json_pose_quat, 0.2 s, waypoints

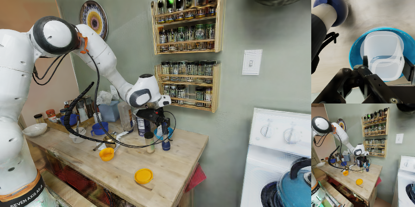R 618 -176 61, 24 -6 -97, 18 98 -1, 54. Camera -72 -617 540, 77 53 -36, 54 -84 -8
{"arm": {"position": [0.618, -0.176, 0.061], "rotation": [0.123, 0.088, 0.988, -0.017], "gripper": 0.054}}

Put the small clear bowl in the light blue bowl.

{"arm": {"position": [0.626, -0.177, 0.055], "rotation": [0.128, 0.085, 0.988, -0.013], "gripper": 0.014}}
